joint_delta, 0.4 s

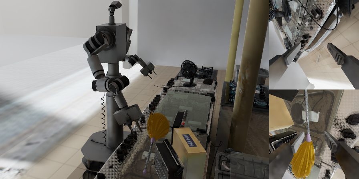R joints 126 -59 115 60 22 -83 -122, 396 -789 166, 46 -2 -89, -89 4 -46, 42. L joints -68 -75 151 -122 53 96 6, 331 417 139, 57 33 -76, -65 -38 -65, 57. Torso joints 141. Base. Head 34 46. Camera 639 -1985 870, -20 92 -34, 98 21 0

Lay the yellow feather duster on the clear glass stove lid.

R500500500500500500500499 L500500500500500500500499 B501506521 E500500
